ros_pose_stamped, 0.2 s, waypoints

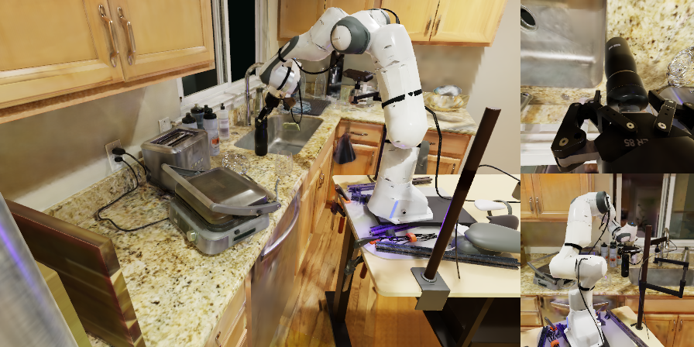R 483 -500 174, 45 -12 -89, 30 96 2, 83. Camera 455 896 639, 2 -88 -48, -100 -2 0
pose: {position: {x: 0.4825, y: -0.5001, z: 0.1745}, orientation: {x: 0.147, y: 0.960, z: -0.026, w: 0.236}}
gripper: {position: 0.0834}

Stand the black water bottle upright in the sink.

pose: {position: {x: 0.4829, y: -0.5024, z: 0.1736}, orientation: {x: 0.149, y: 0.959, z: -0.036, w: 0.238}}
gripper: {position: 0.0440}
